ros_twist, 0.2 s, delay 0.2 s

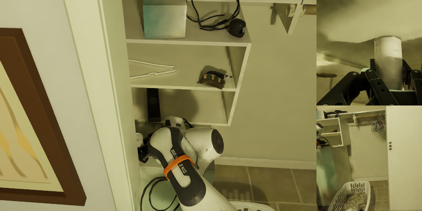R 629 -246 852, 78 24 -57, -30 95 0, 42. Camera 116 116 1643, 54 -49 -69, -69 -73 -1

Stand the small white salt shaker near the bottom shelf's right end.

twist: {linear: {x: -0.011, y: -0.001, z: 0.058}, angular: {x: 0.00, y: 0.00, z: 0.00}}
gripper: {position: 0.001}
